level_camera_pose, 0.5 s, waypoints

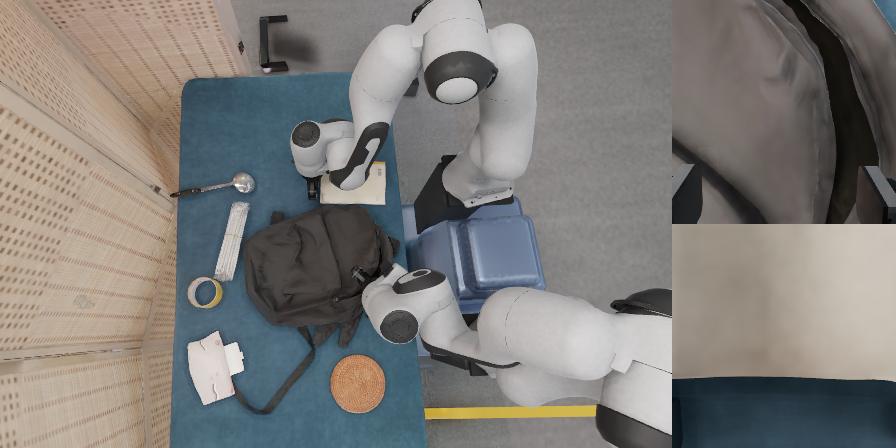R -72 1189 450, 0 100 0, -2 0 -100, 85. L 84 1070 126, -10 92 38, 74 33 -58, 62. Camera 1195, 0 97 25, 100 0 0
R482797363500600500498500400085 L521767281490592538574533442062

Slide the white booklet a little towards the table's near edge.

R496797364500600500501500400085 L521767282490592538574533442062
